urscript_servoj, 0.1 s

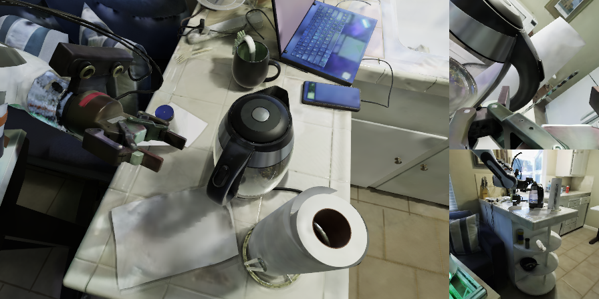R joints 14 12 -10 -112 -126 143 -85, 764 -21 537, 89 -44 -14, -24 -71 67, 86. Camera 834 -187 876, 2 45 -89, 100 -3 1
servoj([0.2391, 0.2028, -0.1766, -1.9556, -2.1911, 2.5031, -1.4785])
rq_move(2)

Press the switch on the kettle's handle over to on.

servoj([0.2466, 0.1456, -0.1751, -2.0081, -2.1920, 2.4665, -1.4767])
rq_move(0)
